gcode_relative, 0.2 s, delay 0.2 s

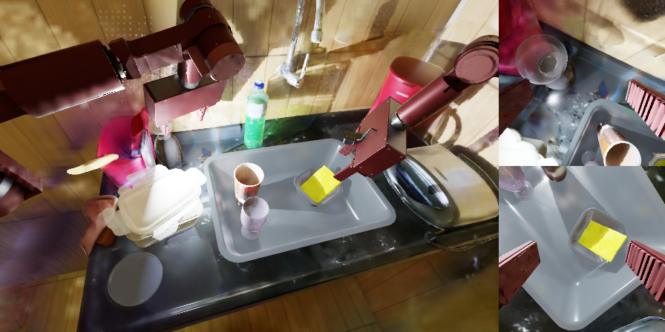R 576 -314 107, 21 26 -94, 86 -50 5, 80. L 711 76 141, 35 22 -91, 54 -84 0, 92. Base. Head -8 49. Camera 220 -4 529, 65 -13 -75, -13 -99 7

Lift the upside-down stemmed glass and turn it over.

T1 G91 G1 X0.0 Y0.0 Z0.0 A0.0 B0.0 C0.0 S79.1
T2 G91 G1 X-0.9 Y8.8 Z0.8 A-0.4 B0.2 C9.3 S86.2
